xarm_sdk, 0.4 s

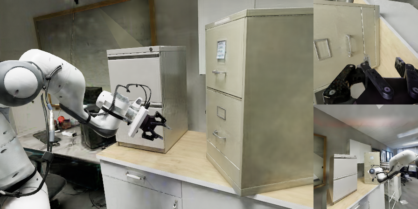R 587 -88 270, 53 -62 -57, -33 47 -82, 56. Camera -198 -579 634, 80 55 -23, 55 -83 -6
arm.set_servo_cartesian([587.2, -88.2, 270.4, -125.0, 2.6, -141.5])
arm.set_gripper_position(539)

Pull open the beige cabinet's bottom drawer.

arm.set_servo_cartesian([634.4, -113.2, 287.5, -118.6, 1.4, -138.5])
arm.set_gripper_position(546)
